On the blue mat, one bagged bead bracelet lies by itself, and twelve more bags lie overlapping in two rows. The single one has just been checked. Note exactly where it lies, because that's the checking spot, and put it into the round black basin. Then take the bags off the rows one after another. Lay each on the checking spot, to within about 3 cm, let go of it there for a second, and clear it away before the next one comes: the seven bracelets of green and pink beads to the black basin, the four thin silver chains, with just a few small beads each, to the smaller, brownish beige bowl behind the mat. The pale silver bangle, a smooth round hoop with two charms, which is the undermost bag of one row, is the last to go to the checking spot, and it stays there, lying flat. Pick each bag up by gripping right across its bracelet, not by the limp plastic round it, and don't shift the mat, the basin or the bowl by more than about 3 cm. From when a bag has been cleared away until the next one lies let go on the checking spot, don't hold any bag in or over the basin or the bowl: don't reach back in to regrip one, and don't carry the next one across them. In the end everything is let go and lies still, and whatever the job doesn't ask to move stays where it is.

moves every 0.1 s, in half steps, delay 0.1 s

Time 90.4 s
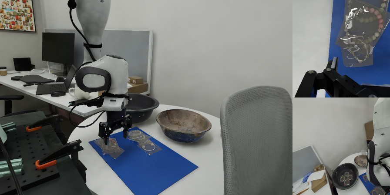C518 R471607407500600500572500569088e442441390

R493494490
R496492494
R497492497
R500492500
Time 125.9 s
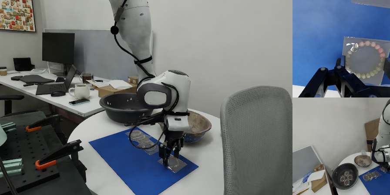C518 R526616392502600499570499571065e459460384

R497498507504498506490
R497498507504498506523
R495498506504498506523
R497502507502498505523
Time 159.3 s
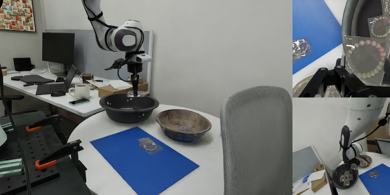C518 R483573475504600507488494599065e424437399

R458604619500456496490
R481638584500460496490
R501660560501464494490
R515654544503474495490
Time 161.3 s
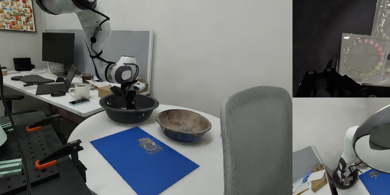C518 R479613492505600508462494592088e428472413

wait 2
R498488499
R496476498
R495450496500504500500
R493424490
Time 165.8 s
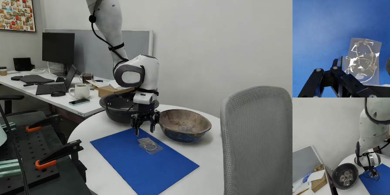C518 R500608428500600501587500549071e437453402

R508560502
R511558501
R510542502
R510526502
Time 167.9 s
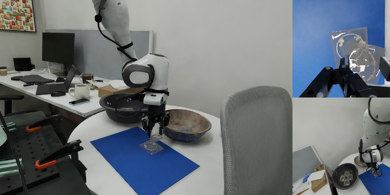C518 R515604416504600501587496549054e443452397

R561514369498498508490
R549530399498498508490
R539542430499498506490
R521546468499496506490
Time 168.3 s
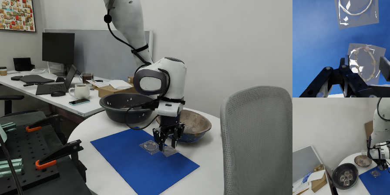C518 R525608396502600500588498548054e452454390

R510544492500496504490
R501534507
R499522511
R502508510
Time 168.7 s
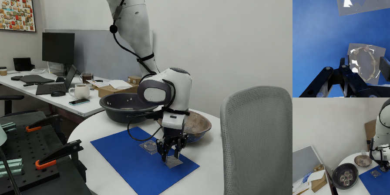C518 R526616394500600500587500549054e456460388

R501498507
R501496507
R499496506
R500496504499500502534
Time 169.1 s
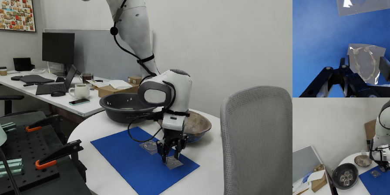C518 R526616394500600500587499549054e457461388

R500496504499500502534
R498498504499500502534
R497496501499500502527
R497496497499502502517
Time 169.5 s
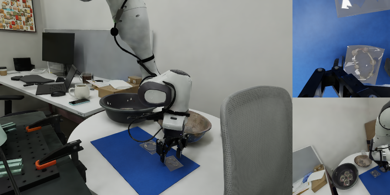C518 R526616395501600501587499549076e457461388

R499498493499506502507
R500500491499510502500
R501504489499512502500
R502504492499510502500
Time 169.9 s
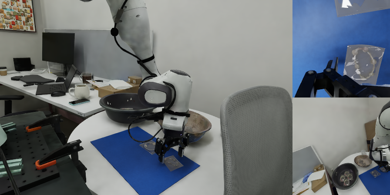C518 R526617394500600501588499547088e457462388

R501502494499508502500
hold
hold
R498496499
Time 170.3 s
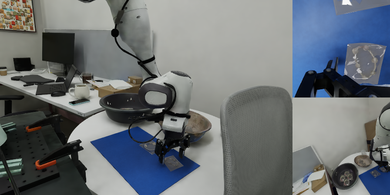C518 R527617394500600500589499546088e457462388

R498496499
R496496498
R497496497
R499496497
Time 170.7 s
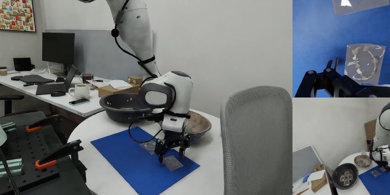C518 R526617394500600500590500545088e457462388

R499496497
R501496498
hold
hold
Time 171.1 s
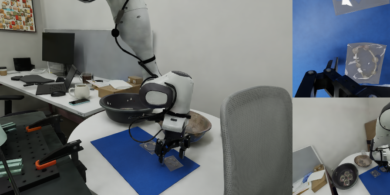C518 R527617394500600500590500544088e457462388

hold
hold
R497498501500498500460
R497498501500498500460
R497498501500498500460
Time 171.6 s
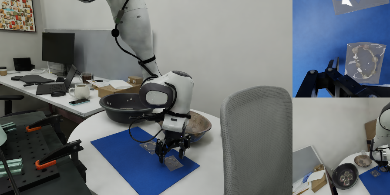C518 R527617394500600500590500544080e457462388

R498498499500498500460
R498498499500500500460
R498498499500500500460
R498484499500500500460
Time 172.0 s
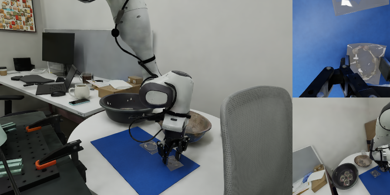C518 R527617394500600500590500544052e457462388

R498470499500500500460
R499436506500496500490
R498408514500492500490
R499376535501476498490
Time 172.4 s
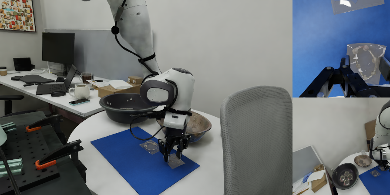C518 R528612395500600500589500546052e455458388

R500356553500464496490
R502358580501448494490
R503368598501438494490
R506402620501428494490
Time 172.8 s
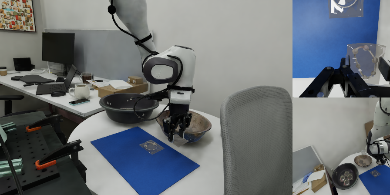C518 R531594404503600500579497561052e449448388

R512432631502422492490
R522468643500418491490
R531494651501416489490
R540534651501416489490
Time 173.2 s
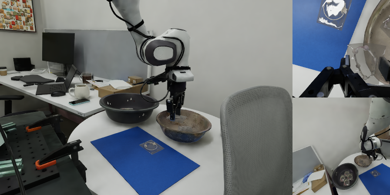C518 R532581426507600503545494589052e444444390

R547570645501418489490
R549612618500424491490
R550640592502428492490
R550644559503440493490
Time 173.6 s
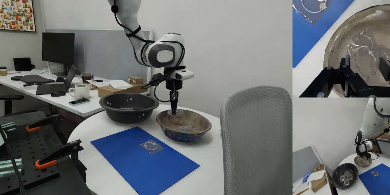C518 R534589445510599505507495600052e447454394

R550636539506450492490
R548610529508468493490
R540586527508482493490
R534562527508490493490
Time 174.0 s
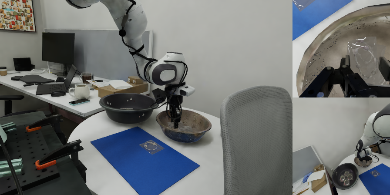C518 R537604447509599505489496599052e453468395

R529546529508494493490
R524532524507496494490
R521522521509498495490
R517518515509498495490
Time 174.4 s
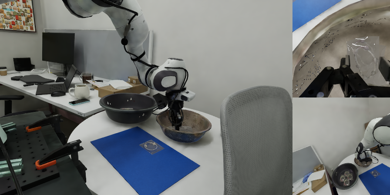C518 R539609448510599506486495599052e454474395

R516516512506498496490
R515516511506498496536
R512516512506498496536
R511516510506498496536
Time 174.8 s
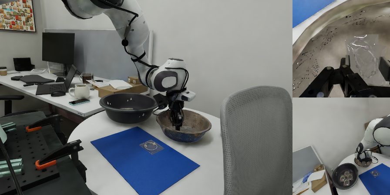C518 R540610449510599507486494599060e455475395

R508514506505498498528
R505508503503498499518
R504502502501500498508
hold
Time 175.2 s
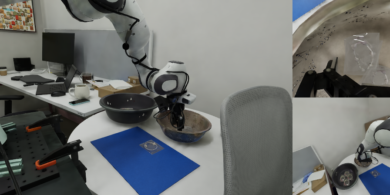C518 R541612450511599509485492599088e456477394

R497496503
R496496500
R496498500
R496498498
R496498498
R497498497
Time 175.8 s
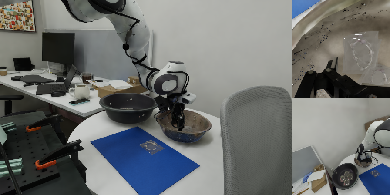C518 R541612451512599510485492599088e456478394

R497498497
R498498495
R498498495
R499498493
R498498495
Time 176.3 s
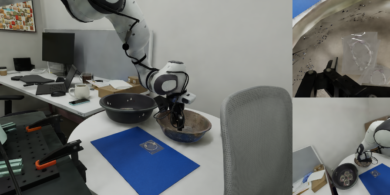C518 R541612451512599510485492599088e455478395

R499498497
R498496499
R498496499
R498496499
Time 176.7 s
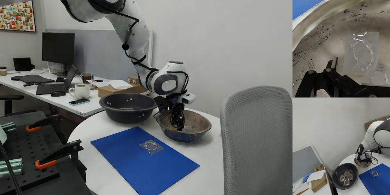C518 R541612450512599509485493599088e455478395

R498496499
hold
hold
hold
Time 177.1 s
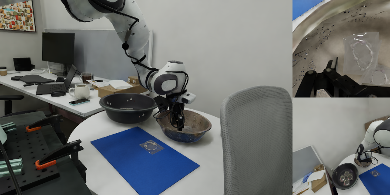C518 R541612450512599509486493599088e455477395

hold
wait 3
R501486503
R503470503
R503434503501508503500
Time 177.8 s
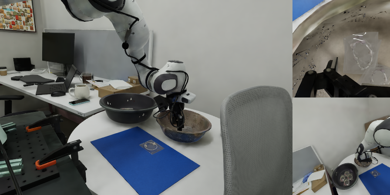C518 R541610450512599509486493599088e455475395

R500404500500514504500
R476384480498530508500
R449378459497544512500
R408402428497558516500
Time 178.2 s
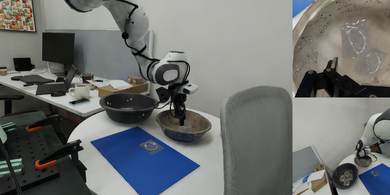C518 R543599451514599509494492599088e453467395

R375430404498566519500
R353460385498572519500
R348478376498576519500
R353494379500576515500
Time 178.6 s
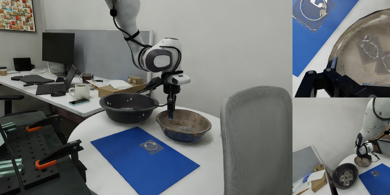C518 R526589436508600502532495595088e444449394

R359504386501576512500
R387530410502570510500
R412552433501566507500
R457572469502552505500
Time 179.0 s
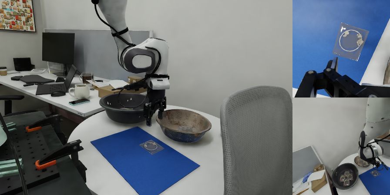C518 R507593419502600499564500577088e438441394

R489588499503542503500
R512584521504526502500
R525580531504514500500
R529560533504508500500
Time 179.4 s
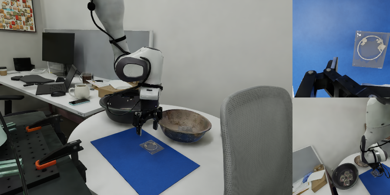C518 R502601416500600497575502566088e439444395

R530542531507506499500
R526526530507504499500
R521518530507502499500
R520516529507502499500
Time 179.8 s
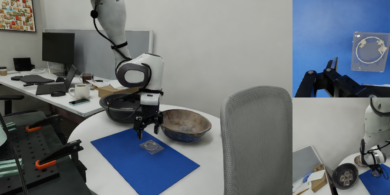C518 R504605416500600497577502564088e440449397

R518516528506502501500
R516516523
R511514514
R506510507
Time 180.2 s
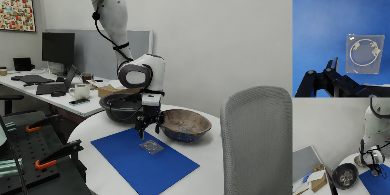C518 R506606419500600499578500563088e441450397

R501504503
hold
R498496499
R496494498
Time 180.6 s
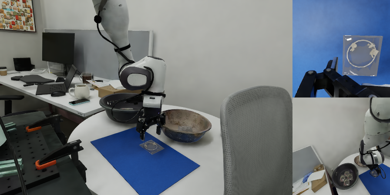C518 R507608420500600500577500563088e442452397

R496494498
R496496498
R496496498
R496496498
R496496498
R496496498
R496508498500500500489
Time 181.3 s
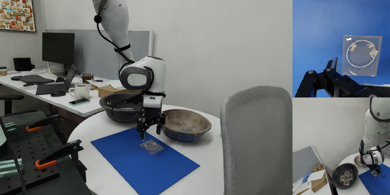C518 R507608420500600500577500564088e442452397

R499520497500498500489
R499538497500498500492
R502556496
R507560499
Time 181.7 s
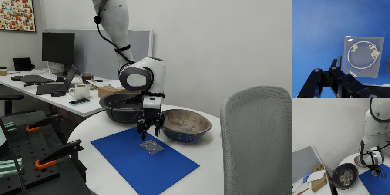C518 R505610419499600500577501564076e443453398

R513558500
R516544503
R517530506
R516520508501498494500
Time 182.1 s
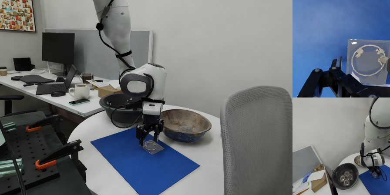C518 R505615419497600499577503564076e445457398

R515516507501498494500
R514514504501498494500
R512514503
R510514502
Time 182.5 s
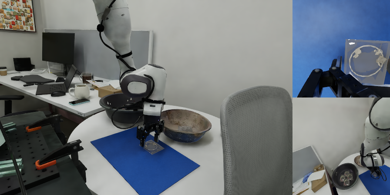C518 R506616419498600500576502565076e445458398

R506510501
R504506500
hold
hold
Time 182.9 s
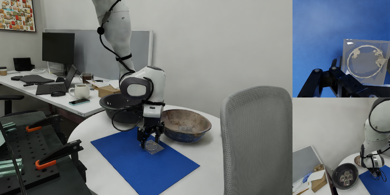C518 R507618419500600500576500565076e446460399

hold
hold
hold
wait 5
R498498499502500501460
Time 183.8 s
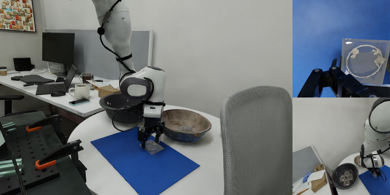C518 R507618419500600500576500565076e446460399

R498498499502500501460
R498498499500500500460
R500496500500500500460
R503484495500500500460
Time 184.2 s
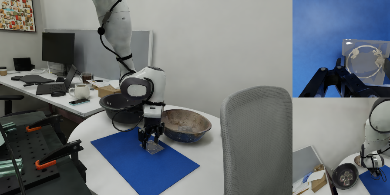C518 R507618419500600500576500565065e446460398

R504470491500500500460
R512438479
R518412466
R526400448
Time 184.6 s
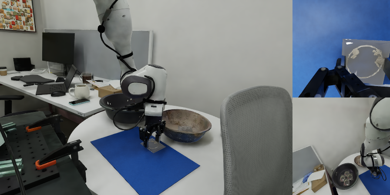C518 R510613419502600501576498565064e446456396

R529398432
R539436412497500507490
R549474395497500507490
R551516391497498507490
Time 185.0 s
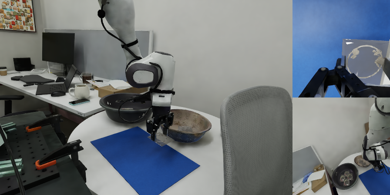C518 R518601409503600502577497564064e447449391

R551544396495498506490
R539564426497498507490
R529576456497496505490
R519574487497496505490
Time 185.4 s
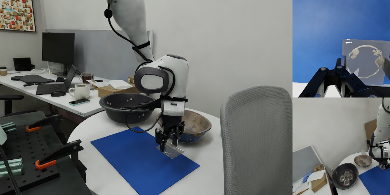C518 R524605395501600501577498564064e453450386

R513568500
R510554507
R510544507
R511532505
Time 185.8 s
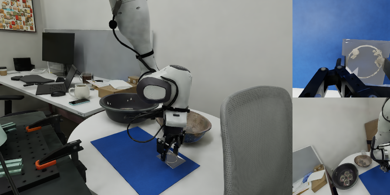C518 R524613393499600501576500564064e457457385

R512522503
R511516501
R510514502
R508514502498498499524
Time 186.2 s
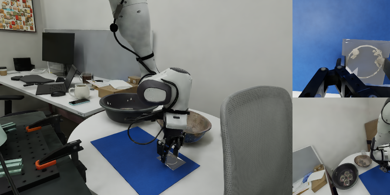C518 R525614394499600501576500565064e458458385

R506514501498498499524
R504514500498500499524
R505512498498500499517
R505506498498500499507
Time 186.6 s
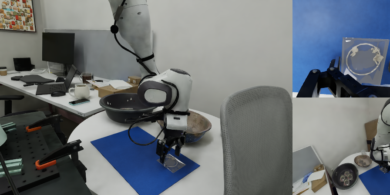C518 R525616394499600501576500565084e458460386

R503502499
hold
hold
hold
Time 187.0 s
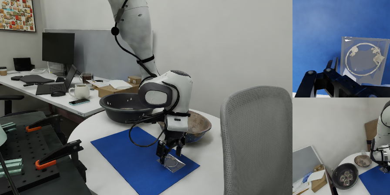C518 R526617394500600500576500565088e458461386

hold
hold
hold
hold
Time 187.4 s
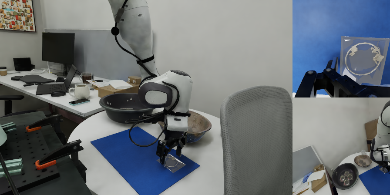C518 R526617394500600500576500565088e458460386

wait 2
R498482499
R498464499
R498426499
R495390497
R489362495
